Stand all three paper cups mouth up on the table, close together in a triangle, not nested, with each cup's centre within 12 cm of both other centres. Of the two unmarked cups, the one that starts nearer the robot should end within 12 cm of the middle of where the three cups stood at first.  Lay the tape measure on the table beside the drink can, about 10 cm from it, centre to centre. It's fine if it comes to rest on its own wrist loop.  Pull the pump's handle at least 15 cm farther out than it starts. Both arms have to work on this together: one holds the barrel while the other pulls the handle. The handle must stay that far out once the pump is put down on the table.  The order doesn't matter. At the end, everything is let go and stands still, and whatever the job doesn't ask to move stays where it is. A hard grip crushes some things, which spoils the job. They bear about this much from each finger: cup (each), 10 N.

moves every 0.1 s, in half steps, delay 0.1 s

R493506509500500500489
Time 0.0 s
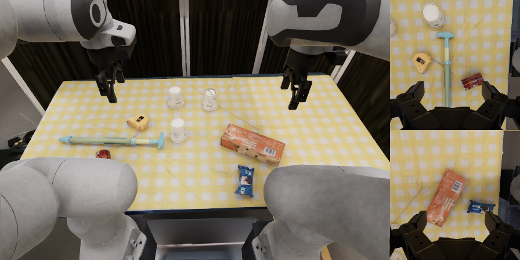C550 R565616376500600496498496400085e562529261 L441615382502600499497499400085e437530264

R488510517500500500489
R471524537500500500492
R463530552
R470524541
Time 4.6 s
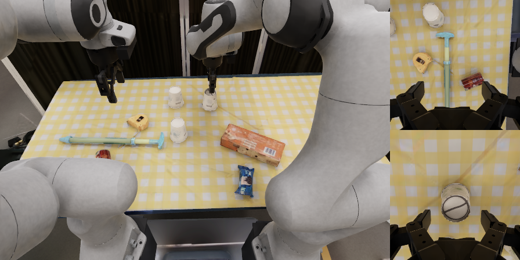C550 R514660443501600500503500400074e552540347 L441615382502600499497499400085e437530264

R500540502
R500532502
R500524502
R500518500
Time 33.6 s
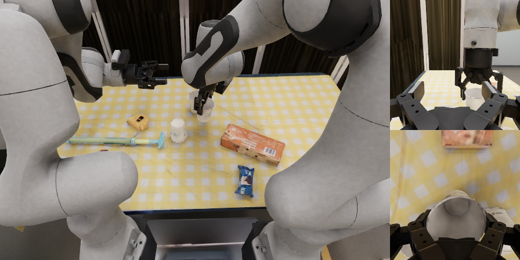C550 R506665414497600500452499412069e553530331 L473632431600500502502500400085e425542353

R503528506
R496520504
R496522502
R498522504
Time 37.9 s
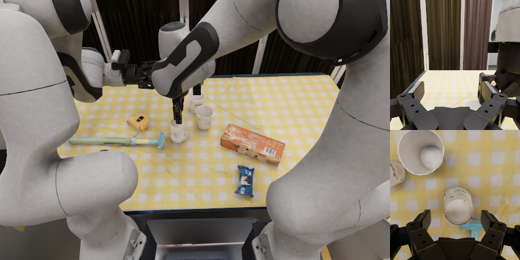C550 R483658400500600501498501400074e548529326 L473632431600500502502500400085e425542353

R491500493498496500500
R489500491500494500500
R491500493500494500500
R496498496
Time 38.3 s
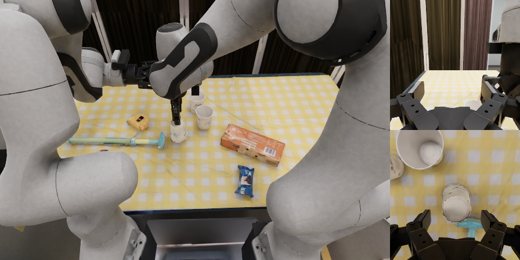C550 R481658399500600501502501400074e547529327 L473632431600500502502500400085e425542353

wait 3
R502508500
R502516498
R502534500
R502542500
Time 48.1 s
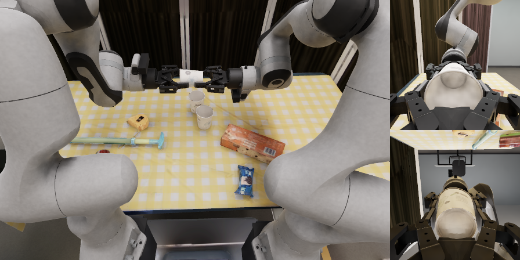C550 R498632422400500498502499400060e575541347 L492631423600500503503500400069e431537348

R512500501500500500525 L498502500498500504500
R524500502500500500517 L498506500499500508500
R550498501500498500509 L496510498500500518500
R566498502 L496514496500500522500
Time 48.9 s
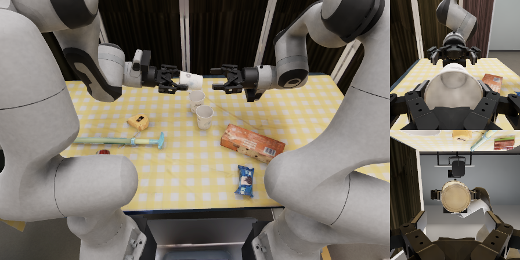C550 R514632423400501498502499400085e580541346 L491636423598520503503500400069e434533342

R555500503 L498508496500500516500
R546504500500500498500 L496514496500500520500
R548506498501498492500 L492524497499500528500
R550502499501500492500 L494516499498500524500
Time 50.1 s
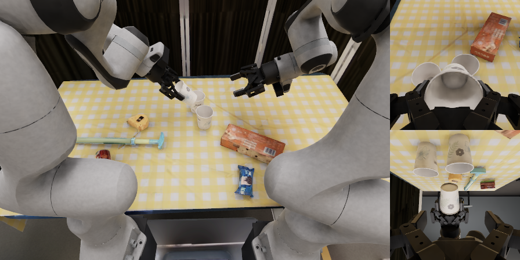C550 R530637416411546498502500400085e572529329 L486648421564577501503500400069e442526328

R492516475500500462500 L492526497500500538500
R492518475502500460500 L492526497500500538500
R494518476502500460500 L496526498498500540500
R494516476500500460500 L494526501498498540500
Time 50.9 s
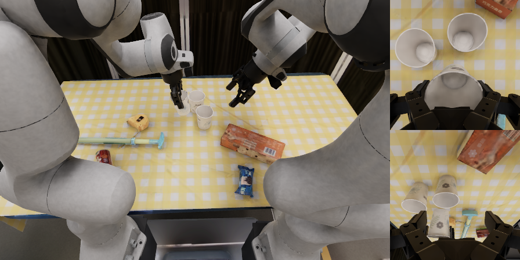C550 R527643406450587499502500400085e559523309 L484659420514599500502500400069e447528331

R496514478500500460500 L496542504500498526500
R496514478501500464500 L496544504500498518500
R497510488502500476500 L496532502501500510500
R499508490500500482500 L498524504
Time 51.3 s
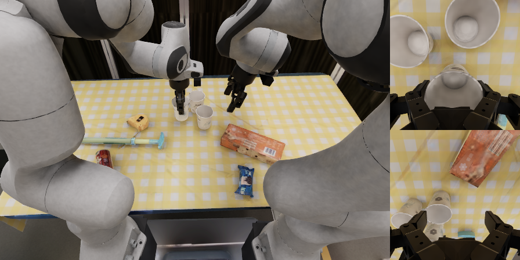C550 R526646402472596500502500400085e556522304 L483668420500600499503499400069e450530336

R503508492500500482500 L500520504
R499508490500500480500 L498526502
R495506492500500484500 L500524504
R501504494501500488500 L500514502
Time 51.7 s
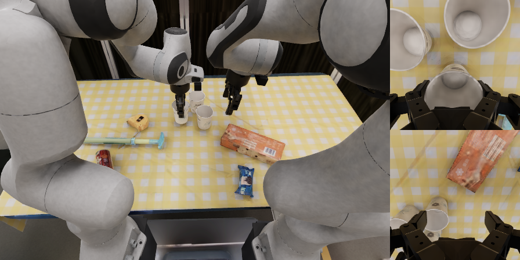C550 R526647400484599499502500400085e555522303 L483672420500600500503500400069e452532339

R501506494501500486500 L500512502
R499508490500500480500 L500514502
R497508490500500480500 L500514502
R497504494501500486500 L500508502
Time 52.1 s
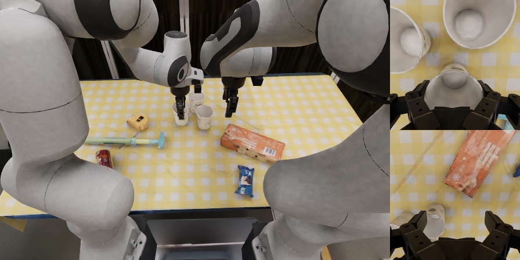C550 R525648398496600500502500400085e554522302 L483674420500600500503500400069e452533340

R502502496501500490500 L500504502
R502502498501500494500
hold
hold
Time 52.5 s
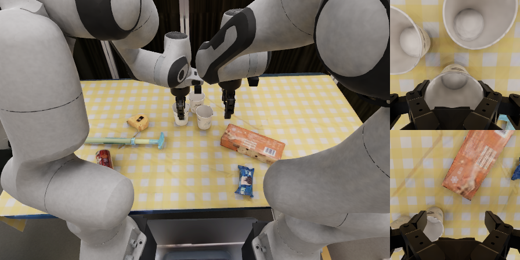C550 R525648398500600500502500400085e553522302 L483674420500600500503500400069e452533340

hold
hold
hold
hold
hold
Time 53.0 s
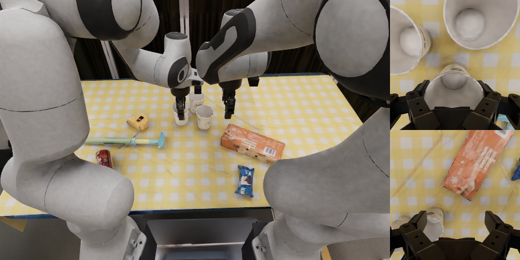C550 R526648398500600500502500400085e553522302 L483674421500600500503500400069e452533341

L500500500500500500514
L500500500500500500514
L500488500500500500511
L500474500
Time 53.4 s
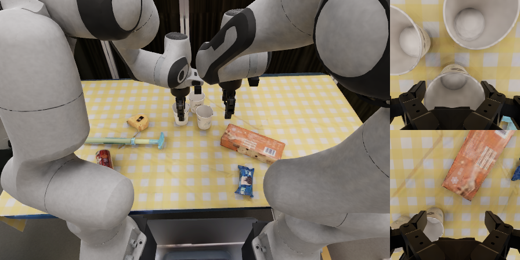C550 R526648398500600501502501400085e553522302 L484674421500600500503500400083e452533340

L496450498498502500500
L490436497498504500500
L469440495500512500500
L453450490500520500500
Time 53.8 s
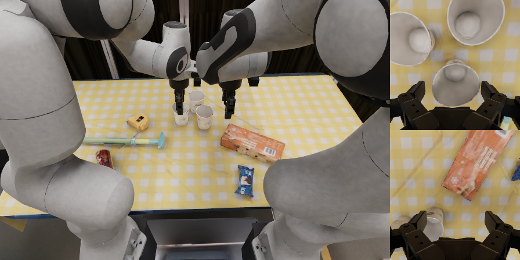C550 R526649398500600501502501400085e553522302 L481663421499600500498500400083e449530334

L434478486498524498500
L430490486498528498500
L445500489500522498500
L447500491500522500500
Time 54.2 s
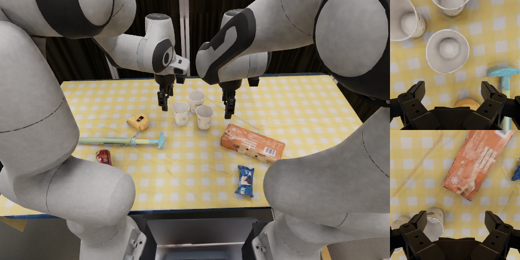C550 R526649398500600501502501400085e553522302 L467660419499600500481499402083e445527329

L443500489500528500500
L439500492500524500500
L437500490500522498500
L447500489500524498500
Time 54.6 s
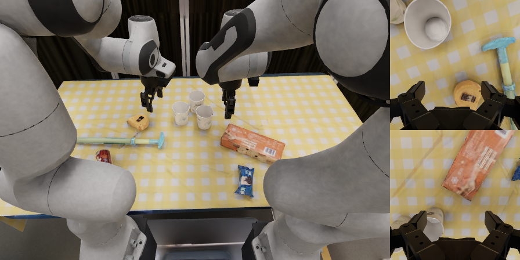C550 R526649398500600501502501400085e553522302 L456660418499600500463499407083e442526327

L447500491500522498500
L467500495500514498500
L479498494500510498500
L481500494500512500500
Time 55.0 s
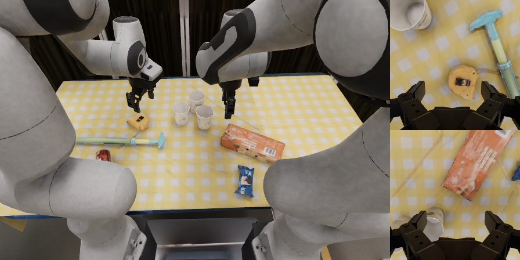C550 R526649398500600501502501400085e553522302 L448661417499600499452499412083e440525326

L473500492500510500500
L475498494500508500500
L484498496500508500500
L487498495500506500500
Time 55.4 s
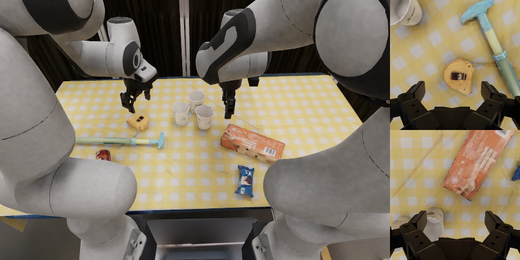C550 R526649398500600501502501400085e553522302 L443661417499600499446499416083e440525325

L486500495500506498500
L486498495500506498500
L486498495502506498500
L491498495
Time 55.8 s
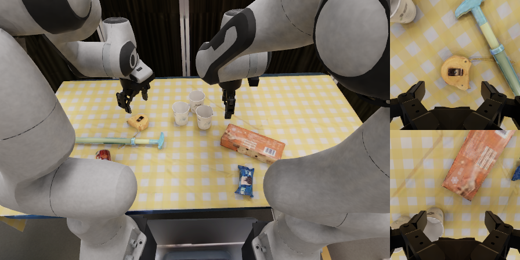C550 R526648398500600501502501400085e553522302 L440661417500600500443499418083e439525325

L497500494
L502498498
hold
hold
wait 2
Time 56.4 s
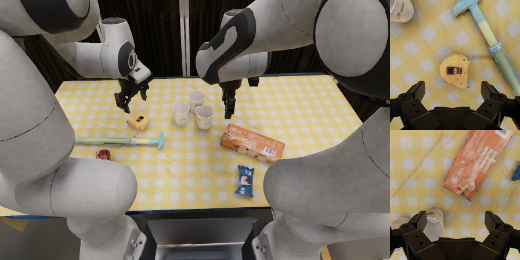C550 R526649398500600501502501400085e553522302 L440661416500600500442500418083e439525325

hold
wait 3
L500508498
L500516498
L500534500
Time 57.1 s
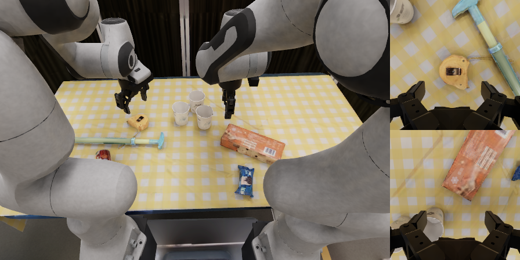C550 R526649398500600501502501400085e553522302 L440662415500600500442500418083e439526326

L498548504500502502500
L498558502
L498554502
L498544504
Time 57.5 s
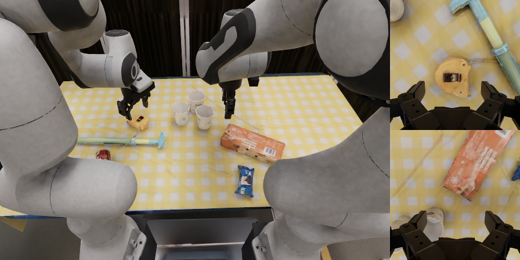C550 R526648398500600501502501400085e553522302 L439672415499600499442499419083e439528332

L500526504
L500522504
L500520502
L498524502
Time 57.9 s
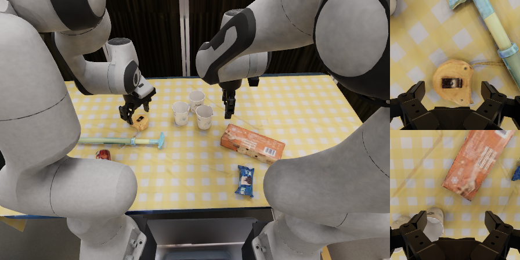C550 R526648398500600500502500400085e553522302 L439677415499600500442499419083e440530337

L500520504
L500516504
L500512504
L500514502
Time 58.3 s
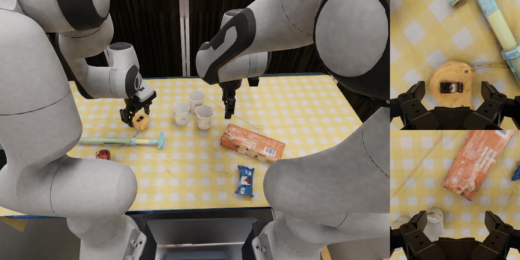C550 R526648398500600500502500400085e553522302 L439681415499600500442499419083e440532340

L500514504
L500512504
L498508504
L498502502
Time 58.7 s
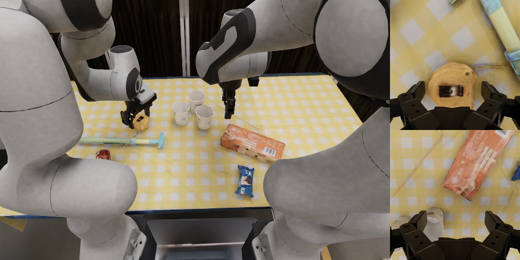C550 R526648398500600500502500400085e553522302 L439683415499600500442499419083e440533342

hold
hold
hold
L500502502500502500460
L500502502500502500460
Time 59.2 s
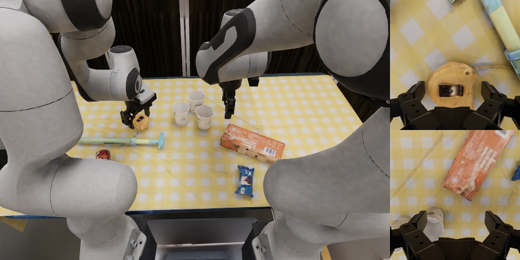C550 R526648398500600500502500400085e553522302 L439683415499600500441499419079e440533342

L500502502500500500460
L500500502500500500460
L500492500500500500460
L500482498500500500460
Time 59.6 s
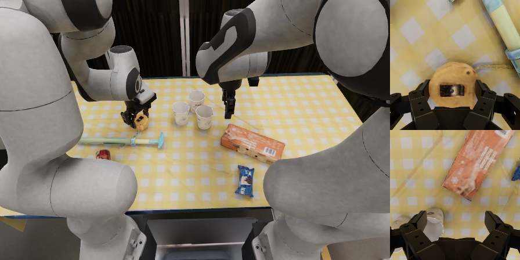C550 R526648398500600500502500400085e553522302 L439683416499600500441500419064e440532340

L493454493500500500460
L487432487
L476410478
L469404473
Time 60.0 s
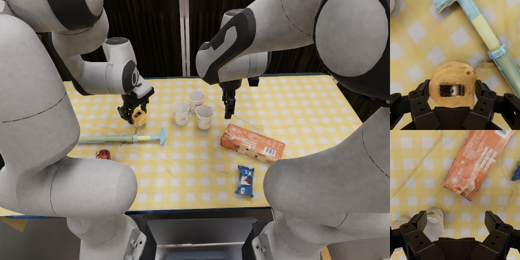C550 R526648398500600500502500400085e553522302 L437671414500600500441500419064e439528330

L473396474
L480394480
L491390489
L495390494
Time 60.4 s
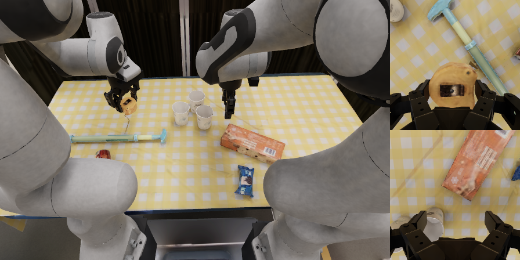C550 R526648398500600500502500400085e553522302 L433649410500600500441500419064e437522311

L491394495
L485402489
L463428473
L448448463
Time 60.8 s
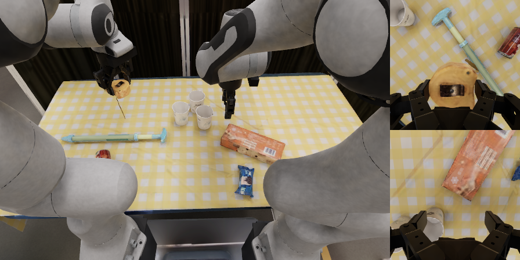C550 R526648398500600500502500400085e553522302 L430629408499600500441500419064e437522297

L437478454
L440492455
L444500455
L465498473
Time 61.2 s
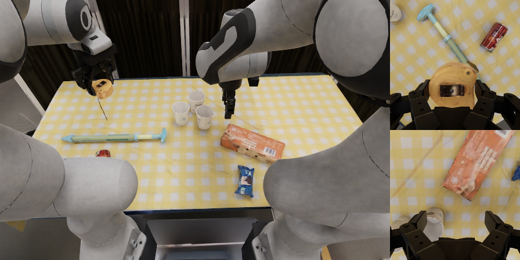C550 R526648398500600500502500400085e553522302 L417626399500600500441500419064e436522289

L465496473
L457498468
L435498454
L457496468
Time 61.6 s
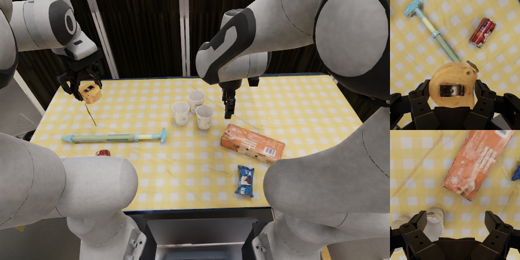C550 R526648398500600500502500400085e553522302 L408626393500600500442500419064e436523284

L465498471
L459500468
L437500454
L459496468
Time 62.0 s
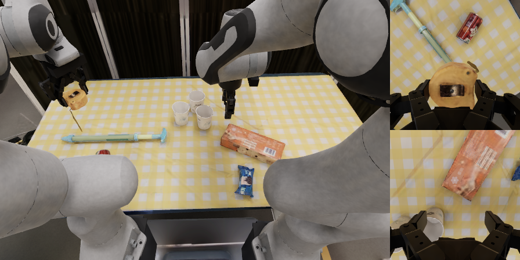C550 R526648398500600500502500400085e553522302 L398626386500600500442500419064e436524280

L467496471
L459498468
L437498452
L459498468
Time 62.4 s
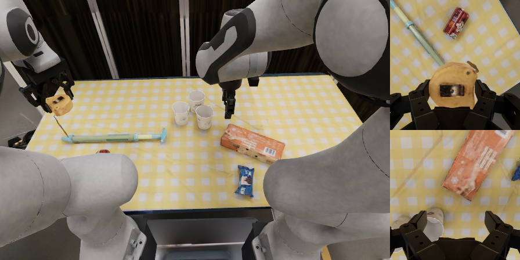C550 R526648398500600500502500400085e553522302 L388626379500600500442500419064e437525276

L473500468
L468500459
L450498440
L468496461
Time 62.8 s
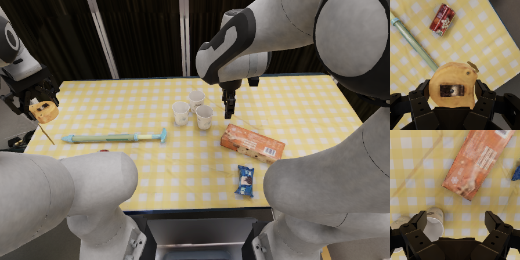C550 R526648398500600500502500400085e553522302 L381626370500600500442500419064e438527272

L481506466
L480514456
L471514444
L478530454
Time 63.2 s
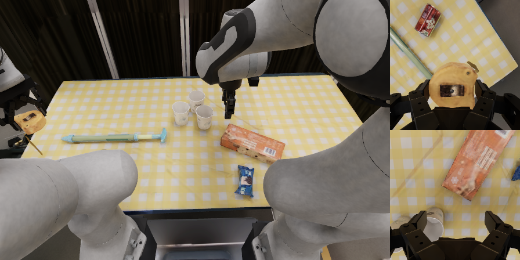C550 R526648398500600500502500400085e553522302 L376628361500600500442500419064e439528268

L487552469
L492550481
L495550492
L500554502
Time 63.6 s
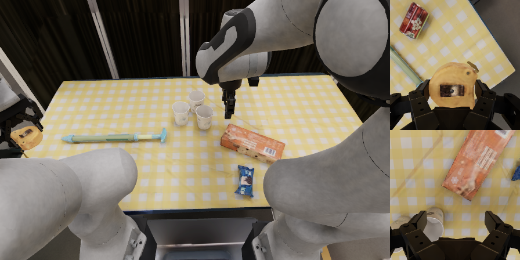C550 R526648398500600500502500400085e553522302 L374637357500600500441500419064e439528269

L504576502
L513572509
L521562514
L528554515
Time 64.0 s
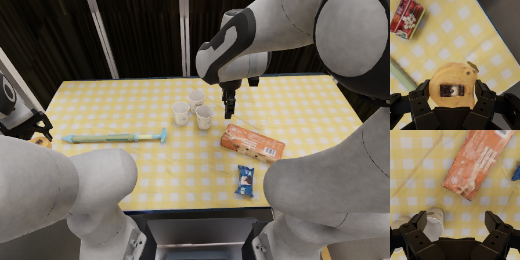C550 R526648398500600500502500400085e553522302 L377652358500600500441500419064e435525278

L532556517
L536552521
L542554524
L540562518
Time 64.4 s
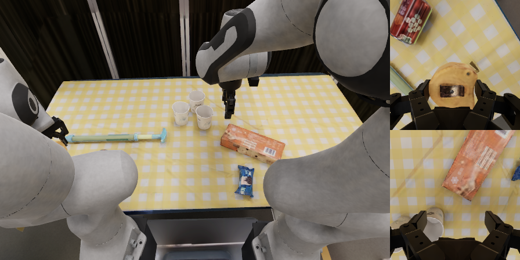C550 R526648398500600500502500400085e553522302 L384663361500600500441499419064e431523289

L530558519
L526548516
L519532512
L515526509
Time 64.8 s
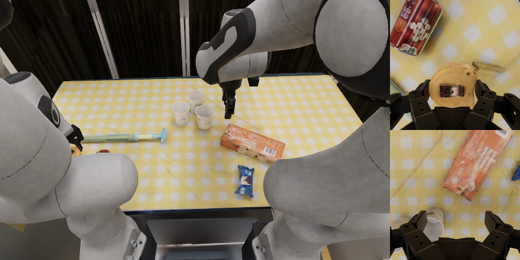C550 R526648398500600500502500400085e553522302 L390673364499600500441499419064e427522303

L511524507
L511526505
L509520505
L504514504
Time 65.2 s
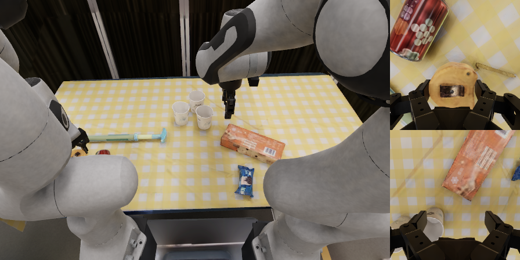C550 R526648398500600500502500400085e553522302 L392678366499600500441500419064e426523311

L504514500
L504514496
L505516493
L502512502
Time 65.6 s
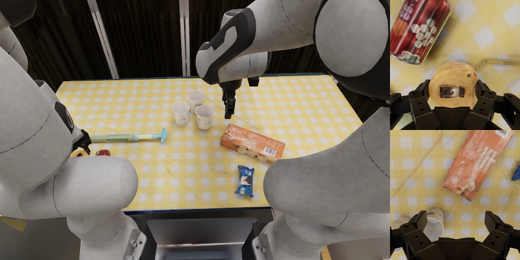C550 R526648398500600500502500400085e553522302 L392680366499600500441499419064e426524315

L505510506
L502506502
hold
hold
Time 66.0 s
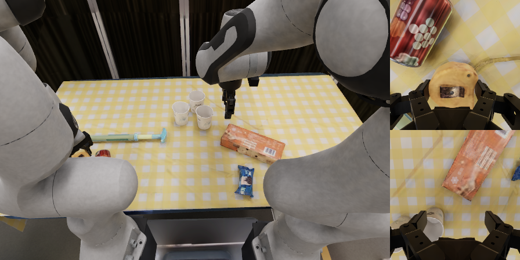C550 R526648398500600500502500400085e553522302 L393682366499600500441499419064e427524318

hold
hold
hold
hold
L500500500500502500519
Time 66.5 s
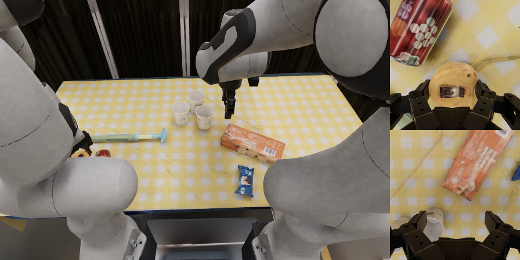C550 R526648398500600500502500400085e553522302 L393682366499600500441500419064e427524318

L500500500500502500519
L500500500500500500519
L500502500500500500512
L502490500
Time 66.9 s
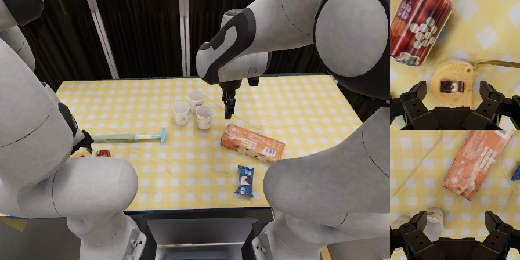C550 R526648398500600500502500400085e553522302 L393681366499600500441500419083e426524316

L502480500
L500456502500498498500
L496442502500496498500
L493436513500488500472
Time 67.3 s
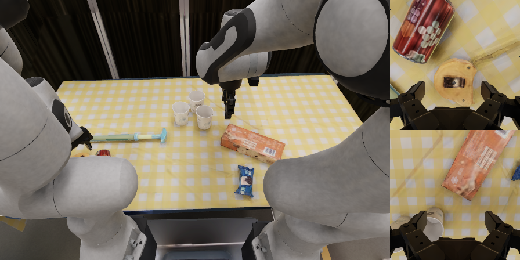C550 R526648398500600500502500400085e553522302 L393674367500600500442501419083e427523307

L492442523498482502472
L491462537498476500476
L490476547498470500485
L489488553498466500494
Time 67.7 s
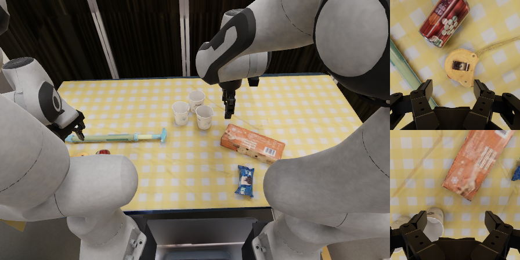C550 R526648398500600500502500400085e553522302 L391664373500600501458501409055e428522299

L489492553498466500500
L491496535500482500500
L492494527500484500500
L494494527500478500500
